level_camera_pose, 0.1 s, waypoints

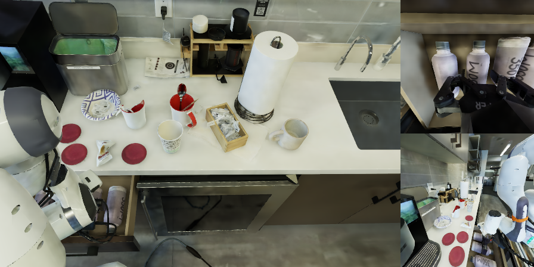R -360 975 314, -5 100 6, -100 -5 -1, 77. Camera 1047, 4 82 56, 100 -5 0
R410744328495600506400495499077

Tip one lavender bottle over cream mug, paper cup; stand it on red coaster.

R409751331495600507400495498072
